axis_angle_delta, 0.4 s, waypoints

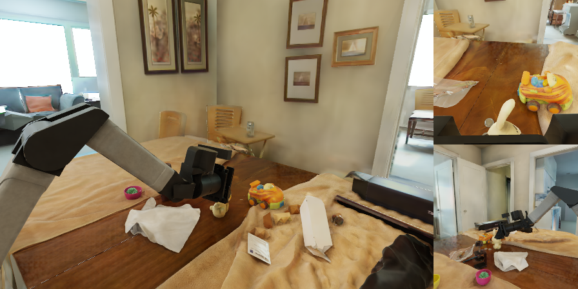R 592 45 72, 89 36 -30, 36 -93 -4, 35. Camera 126 -466 437, 63 72 -29, 76 -65 0

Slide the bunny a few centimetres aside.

position: 0.0 -1.4 -1.0; rotation: -0.46 -0.75 -0.47 1.6; gripper: 0.0
